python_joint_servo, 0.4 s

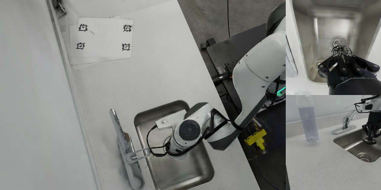R joints -5 23 17 -120 -9 142 -72, 569 119 -5, -1 1 -100, -100 0 1, 13. Camera 762 191 1193, -11 -27 -96, -93 38 0
arm.servo_j([-0.090, 0.397, 0.296, -2.097, -0.165, 2.475, -1.255])
arm.gripper.move(0.013)

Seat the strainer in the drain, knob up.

arm.servo_j([-0.042, 0.564, 0.239, -2.092, -0.253, 2.640, -1.191])
arm.gripper.move(0.000)
